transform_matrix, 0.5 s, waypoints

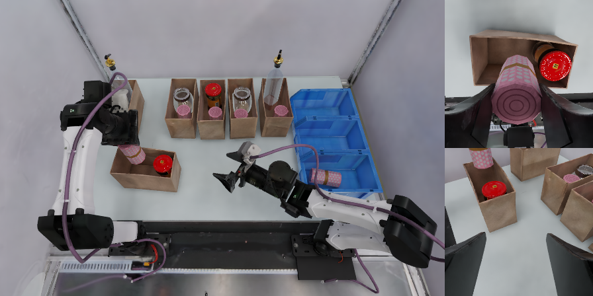R 199 21 222, 51 86 -4, 86 -51 0, 77. L 264 317 256, 46 -3 -89, 0 -100 4, 54. Camera -170 7 951, 51 2 -86, 1 -100 -2
right matrix: 0.021 0.859 0.512 0.199 0.031 -0.513 0.858 0.021 0.999 -0.002 -0.037 0.222; gripper: 0.077
left matrix: 0.890 0.001 0.456 0.264 0.019 -0.999 -0.034 0.317 0.456 0.039 -0.889 0.256; gripper: 0.054

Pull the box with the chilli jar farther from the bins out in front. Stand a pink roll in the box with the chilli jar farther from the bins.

right matrix: 0.022 0.866 0.499 0.197 0.032 -0.499 0.866 0.021 0.999 -0.003 -0.038 0.221; gripper: 0.078
left matrix: 0.887 0.008 0.462 0.269 0.009 -1.000 0.001 0.327 0.462 0.003 -0.887 0.255; gripper: 0.043
